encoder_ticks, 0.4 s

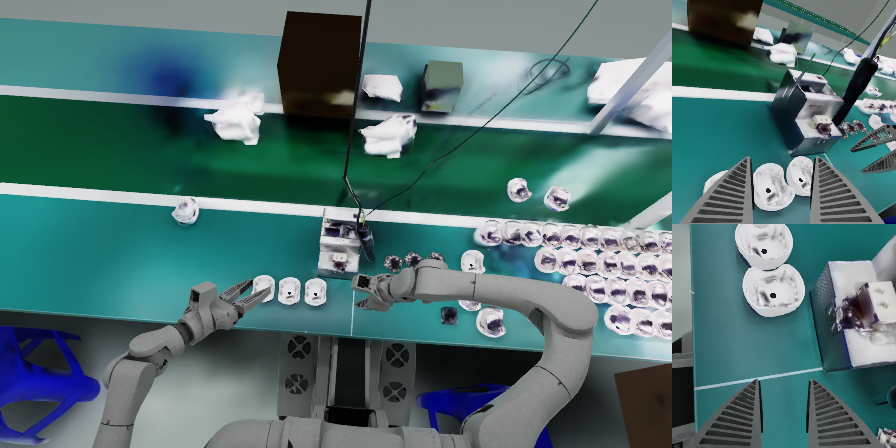R joints 7 -50 -104 -130 78 -59 -4, 411 -16 79, 18 32 -93, 98 -16 13, 47. L joints 144 42 -59 -137 -76 49 -24, 377 285 191, 67 -54 -51, -38 -84 39, 62. Camera 35 57 1306, 45 2 -89, 7 -100 2
2127,1484,865,564,2941,1375,2000,47,3688,2521,1377,490,1184,2605,1770,62

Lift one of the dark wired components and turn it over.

2134,1405,850,587,2902,1398,2064,48,3599,2663,1484,617,1040,2651,1754,63
